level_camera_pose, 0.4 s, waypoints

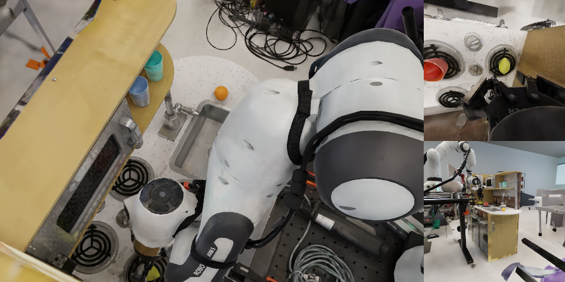R -148 953 162, -19 97 -16, -28 -21 -94, 58. Camera 1045, 0 89 45, 100 0 0
R463738291481597484472479406058

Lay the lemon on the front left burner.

R473725293482597483472478407057
